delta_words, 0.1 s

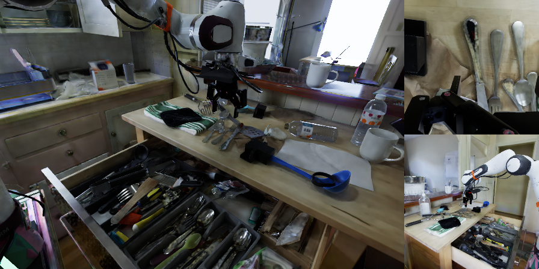R 91 293 695, 2 100 -1, -78 2 62, 84. Camera 402, 1 48 88, 100 -3 0

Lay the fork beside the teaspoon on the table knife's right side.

R right 7 away 14 ccw 1 tipleft 1
